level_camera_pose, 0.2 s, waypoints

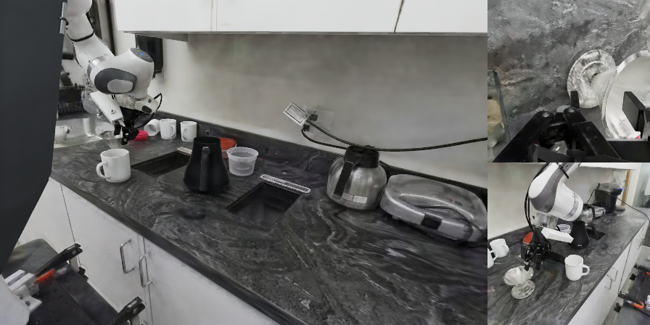R -450 293 888, -43 86 28, -70 -51 50, 49. Camera 380, 3 38 93, 100 -7 0
R388573472457586528430449550049

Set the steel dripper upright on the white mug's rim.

R386576475458586530431449551048
